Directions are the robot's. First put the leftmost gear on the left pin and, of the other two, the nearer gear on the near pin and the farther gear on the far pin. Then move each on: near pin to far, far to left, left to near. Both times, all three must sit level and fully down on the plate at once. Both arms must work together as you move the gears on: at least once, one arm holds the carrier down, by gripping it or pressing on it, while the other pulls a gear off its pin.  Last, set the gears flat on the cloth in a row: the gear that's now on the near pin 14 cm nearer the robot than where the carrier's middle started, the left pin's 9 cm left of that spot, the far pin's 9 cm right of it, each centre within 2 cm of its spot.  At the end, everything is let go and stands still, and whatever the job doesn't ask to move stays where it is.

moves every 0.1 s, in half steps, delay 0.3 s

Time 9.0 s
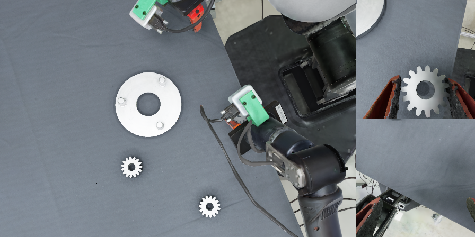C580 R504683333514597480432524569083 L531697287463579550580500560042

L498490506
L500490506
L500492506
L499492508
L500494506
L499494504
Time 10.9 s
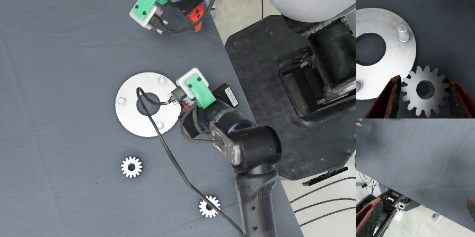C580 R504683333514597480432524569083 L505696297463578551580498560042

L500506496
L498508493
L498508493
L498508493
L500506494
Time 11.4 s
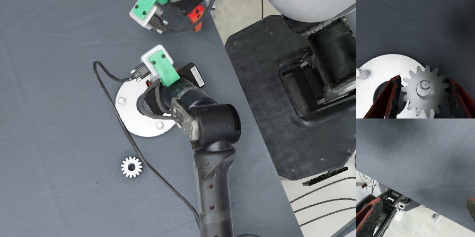C580 R504683333514597480432524569083 L493692303462577552581500558042

L500502496
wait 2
L500504500
L500506504
L502508507
L502506507
L500504511
L501504513
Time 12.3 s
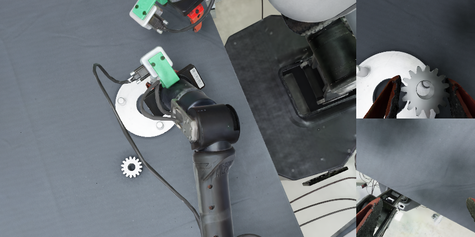C580 R504683333514597480432524569083 L493693303463578551581500559042

L501504513
L501504513
L500500511
L499502508
L498504506
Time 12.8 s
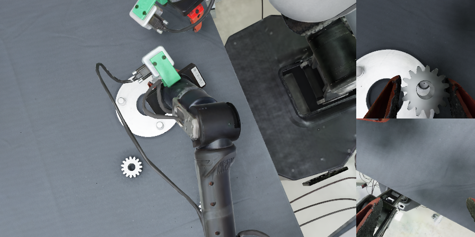C580 R504683333514597480432524569083 L494695304463578551580499560042

L498506506
L500504506
L500502506
L500502504
hold
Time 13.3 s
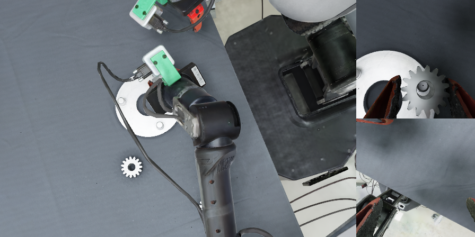C580 R504683333514597480432524569083 L494696304463578551581500559042

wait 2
L499504502
L497508501
L497516501
L499520502
L499522502
L499522502
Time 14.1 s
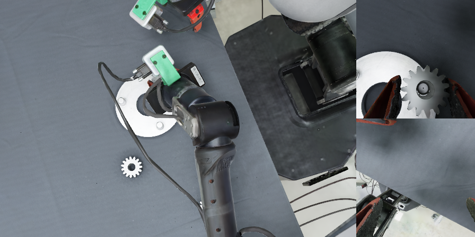C580 R504683333514597480432524569083 L493698305463577551581500559042

L499516502
L499510502
L500504500502500501521
L500502500501498498521
L501500498501498498516
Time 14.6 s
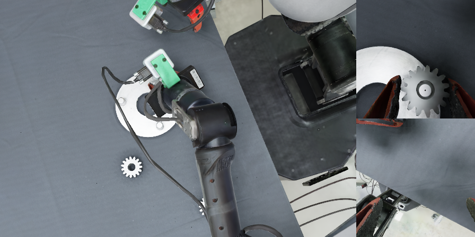C580 R504683333514597480432524569083 L493702305463577551581500559042

L501498498
L501490498
L500484496
L500476494
L504472491
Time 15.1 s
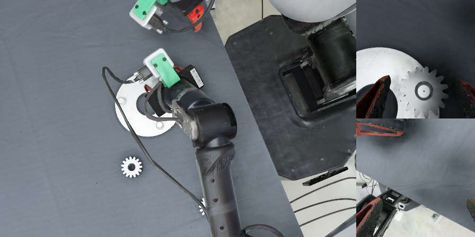C580 R504683333514597480432524569083 L493702306462577552581500559062

L505470491
L504470489
L505472487
L503472486
L505474487
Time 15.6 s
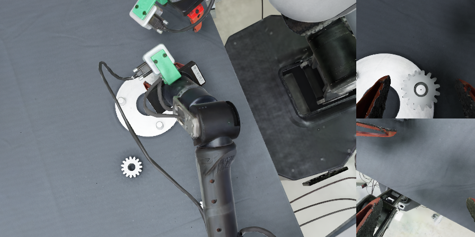C580 R504683333514597480432524569083 L494696306462576553581499559062

L502484490
L501496492
L501502492
L503502493
L503502493
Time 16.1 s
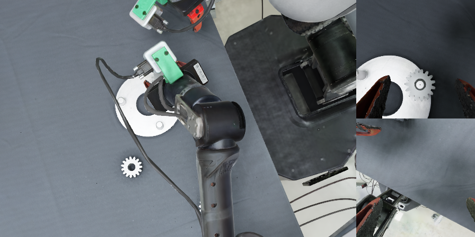C580 R504683333514597480432524569083 L494690304462576553581500559062

L502502494
L501502496
hold
hold
hold
hold
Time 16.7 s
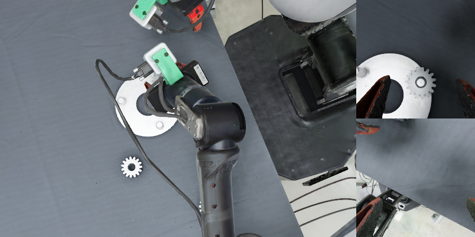C580 R504683333514597480432524569083 L494690304462577552581499559062

L490506475498496499500
L466520412498488499500
L438530334496474499500
L422530270494462500500
L431512267495460502500
L457500324495470502500
L483498412497486503500
L495498479
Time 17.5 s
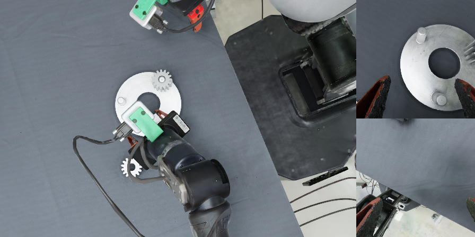C580 R504683333514597480432524569083 L484694274455577546570498572062

hold
L499502504
L499502504
L499502504
hold
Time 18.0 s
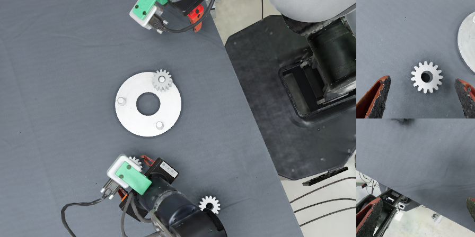C580 R504683333514597480432524569083 L480694257450577539562500579062

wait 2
L498508506
L496518509
L496524511
L496526511
L495526509501500498494
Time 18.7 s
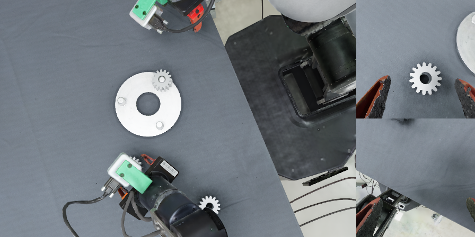C580 R504683333514597480432524569083 L480694258450577540562500578062

L495526509501502498494
L493524508
L493526508
L495520507
L496514505
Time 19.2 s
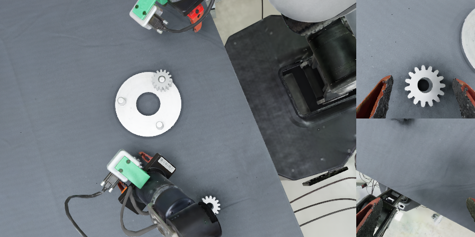C580 R504683333514597480432524569083 L479700260450577540563500578057

L497508501500500500468
L498506499500500500468
L500502500500500500481
L500502500498498499484
L500494500498498499484
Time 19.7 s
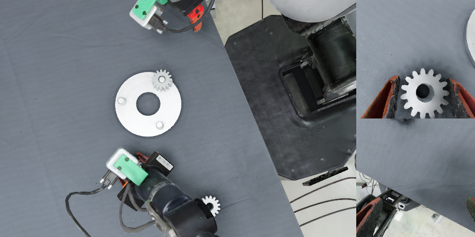C580 R504683333514597480432524569083 L478704261451577541563499578043

L500486500500500500484
L499476497
L497466497
L494460498
L495460496
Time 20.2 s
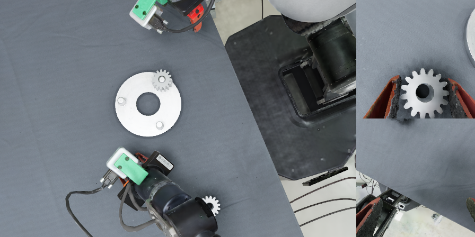C580 R504683333514597480432524569083 L478703261451577540563500578042

L497462497
L495460496
L495460496
L495470496
L497482497
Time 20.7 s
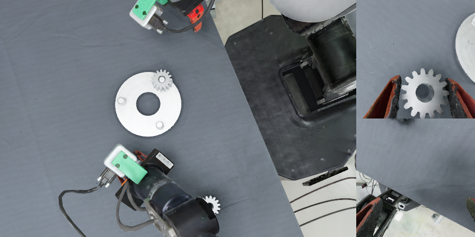C580 R504683333514597480432524569083 L478696261451577540563500577042

L499492497
L499492497
L499492497
L499492497
L497494497
L498496499
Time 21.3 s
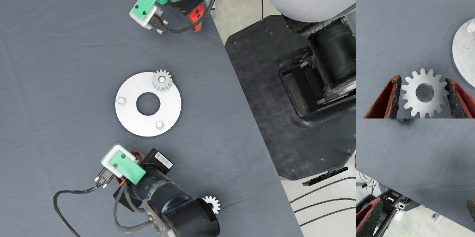C580 R504683333514597480432524569083 L478693261451577540563500577042

hold
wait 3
L495502518500504500490
L484506564500512500490
L472506622500522500490
L472500667502530501490
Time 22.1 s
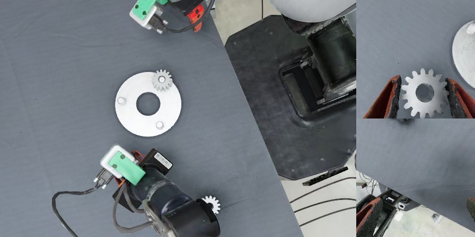C580 R504683333514597480432524569083 L478692261451577540563500578042

L481494671504530501490
L489492627504522501490
L499498564502512501490
L501502520
L500506500
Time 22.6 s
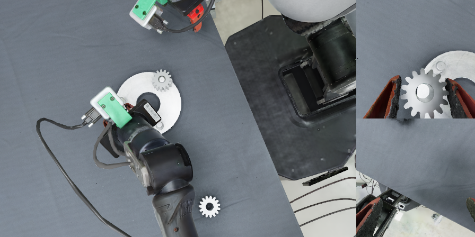C580 R504683333514597480432524569083 L473692288458577548575500566042

L499504502
L499504502
L500504500
hold
hold
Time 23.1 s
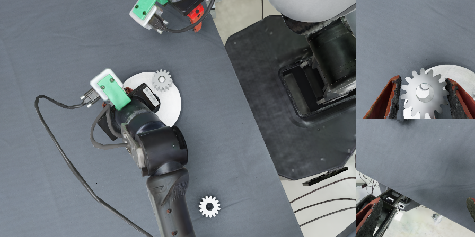C580 R504683333514597480432524569083 L472692293459577549577500564042

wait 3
L500504504
L500506506
L501506509
L498504510
L496504509
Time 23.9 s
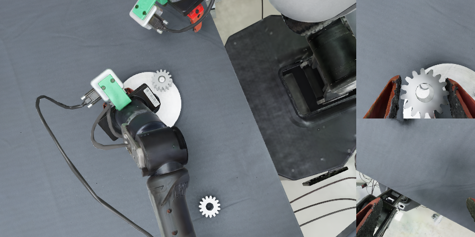C580 R504683333514597480432524569083 L472693293460577549577500564042

L496506509
L497504507
L499504504
L497504503
L497506503
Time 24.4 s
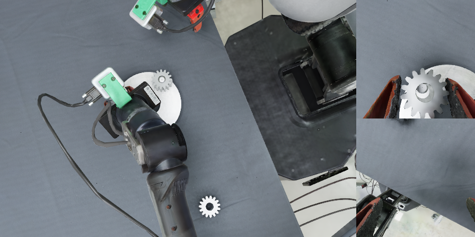C580 R504683333514597480432524569083 L473695294460578549577499564042

L499504504
L499502504
hold
hold
hold
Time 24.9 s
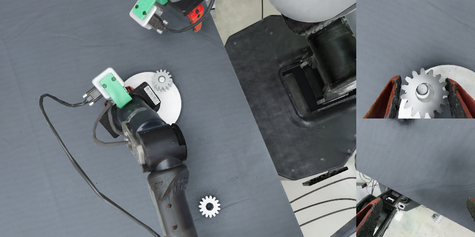C580 R504683333514597480432524569083 L472696294460577549577500564042

L499502502
L499504502
L499504502
L500506500
L500506500
L499506502
L499512502
L499518502
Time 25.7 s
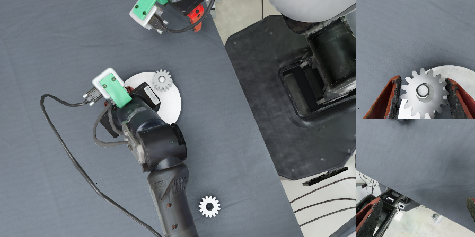C580 R504683333514597480432524569083 L472697294460577549577500564042

L499522502
L499522502
L499516502
L499512502
L500508500500500500521
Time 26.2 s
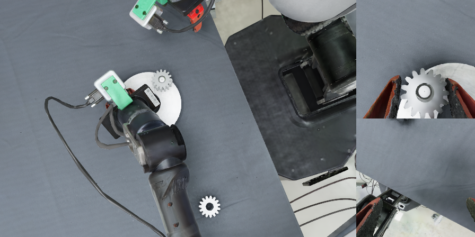C580 R504683333514597480432524569083 L472701294460577549577500564042

L501506498500498500521
L503502499501498498515
L503500499
L501492496
L501486496
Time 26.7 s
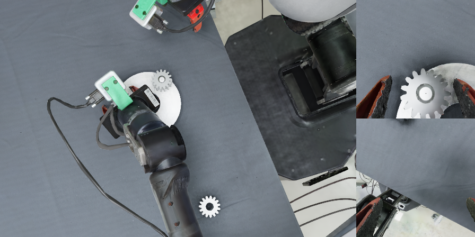C580 R504683333514597480432524569083 L472702295459577550578500563060

L503476493
L507474488
L510474485
L508476479
L507482481
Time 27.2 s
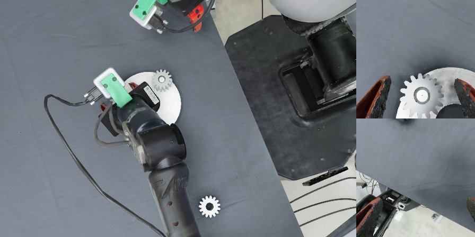C580 R504683333514597480432524569083 L472698296459576551578500563061

L504480484
L502478488
L502472490
L501472492
L501472492
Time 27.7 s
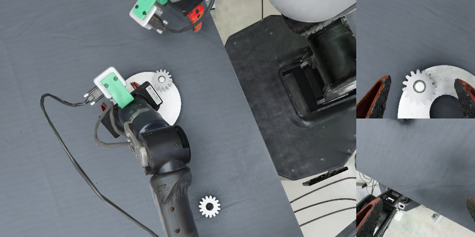C580 R504683333514597480432524569083 L473693294459576551578500563061

L502474490
L502486490
L502498490
L502504490
L503504493
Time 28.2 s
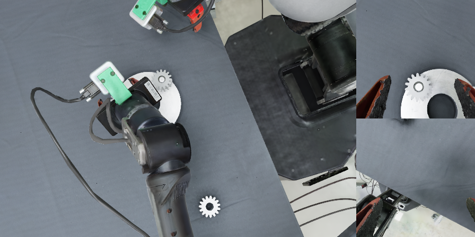C580 R504683333514597480432524569083 L473685294459576551578500563061

L502502494
hold
hold
hold
hold
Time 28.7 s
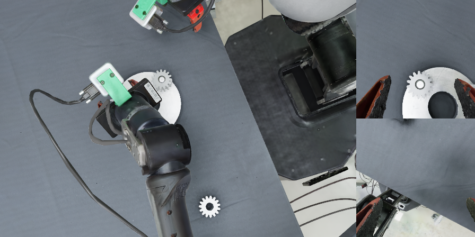C580 R504683333514597480432524569083 L473685293459576550577500563061

hold
L504504491
L517516466499504497500
L538532435500506496500
L559546403500506494500
L579552378501506492500
L594548363500502494500
L606540359500498496500
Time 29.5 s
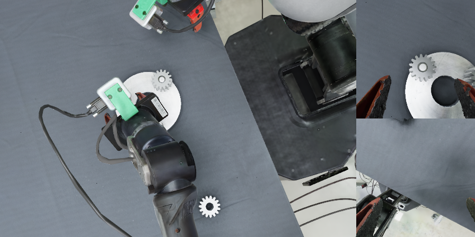C580 R504683333514597480432524569083 L478688286462577552580499560061

L613530364501498496500
L610518371501496498500
L601508383497492501500
L589502404495492502500
L571498427495494502500
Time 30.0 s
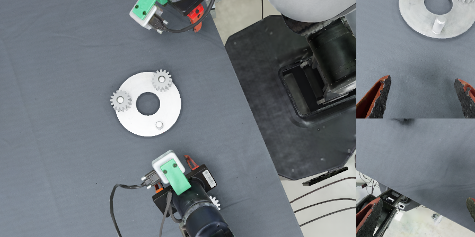C580 R504683333514597480432524569083 L502696257467576555584497555061

L543498455
L521498480
L506500496
L500500504
L500500504
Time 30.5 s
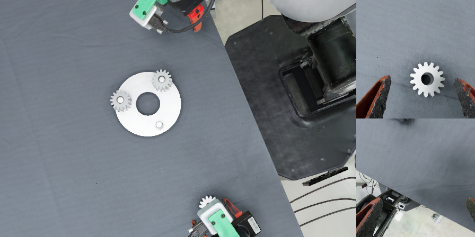C580 R504683333514597480432524569083 L518696238463578551581500558061

L500500504
L500500504
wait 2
L500510506
L498520512
L497526514500500500495
L495528513500500500495
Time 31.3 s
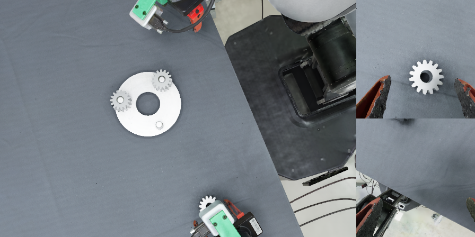C580 R504683333514597480432524569083 L518696238463577552582500558061

L494528510
L491526512
L491520507
L493516506
L495510502500498500468
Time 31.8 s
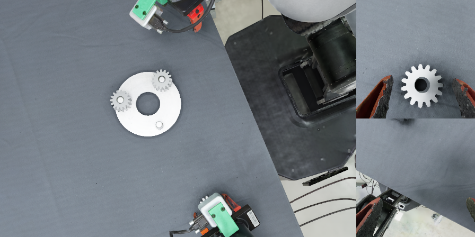C580 R504683333514597480432524569083 L518702242464577552582500558057

L497508501500498500468
L496504499499500502481
L499502497500500500484
L499496497500500500484
L499488497500500500484
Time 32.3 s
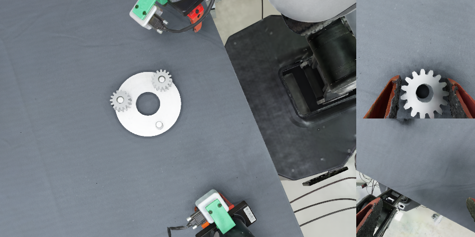C580 R504683333514597480432524569083 L517704243463577552581499558041

L497478497
L495468496
L493464495
L495464496
L495464496
